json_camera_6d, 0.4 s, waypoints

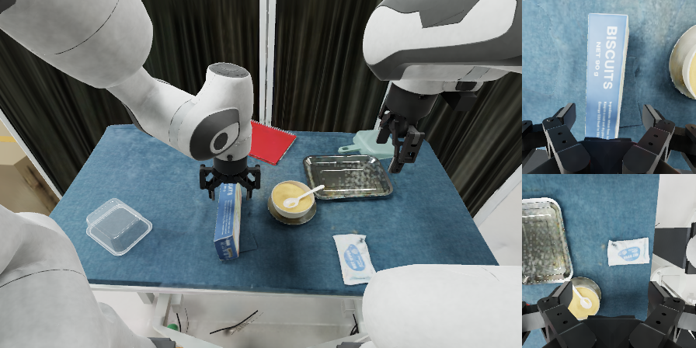R 254 -40 604, -3 72 69, -3 69 -72, 85. L -75 53 743, -6 70 71, 100 0 9, 76. Camera 686, 2 -71 -71
{"right": {"position": [0.254, -0.040, 0.604], "rotation": [0.999, 0.036, -0.002, -0.026, 0.689, -0.724], "gripper": 0.085}, "left": {"position": [-0.075, 0.053, 0.743], "rotation": [-0.063, -0.710, 0.702, 0.996, 0.001, 0.090], "gripper": 0.076}}

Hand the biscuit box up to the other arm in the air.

{"right": {"position": [0.254, -0.040, 0.604], "rotation": [0.999, 0.036, -0.002, -0.026, 0.689, -0.724], "gripper": 0.085}, "left": {"position": [-0.086, 0.069, 0.759], "rotation": [0.003, -0.708, 0.706, 1.000, 0.020, 0.016], "gripper": 0.076}}
